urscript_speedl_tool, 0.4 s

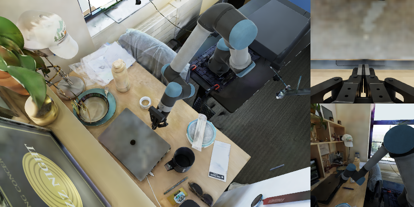R -6 1144 437, -34 86 -37, -73 0 68, 1. Camera 1208, 0 89 46, 100 0 0

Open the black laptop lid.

speedl(in_tool([0.030, 0.000, 0.000, -0.01, 0.28, -0.01]), a=5)
rq_move(255)
